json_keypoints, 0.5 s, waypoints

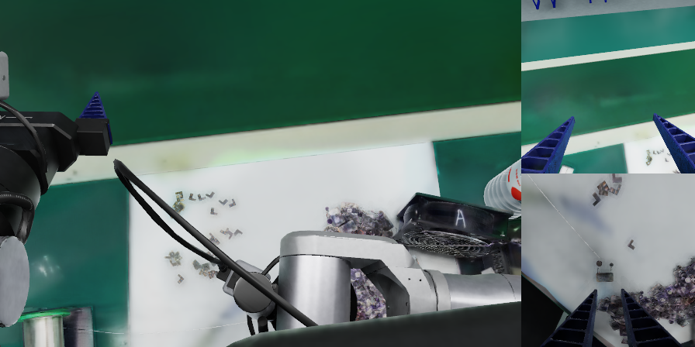R 175 -55 33, 0 0 -100, 83 -55 0, 33. L 435 210 249, 78 -15 -60, -16 -99 3, 103. Camera 149 15 906, 25 -3 -97, -13 -99 0
{"right": {"points": [175.0, -55.6, 153.2, 153.2, -40.9, 33.2, 197.1, -70.0, 33.2]}, "left": {"points": [341.1, 227.5, 321.1, 425.5, 149.2, 250.8, 444.9, 271.0, 246.7]}}

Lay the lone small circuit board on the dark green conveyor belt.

{"right": {"points": [174.2, -50.6, 144.0, 152.6, -35.8, 24.1, 195.8, -64.5, 24.0]}}
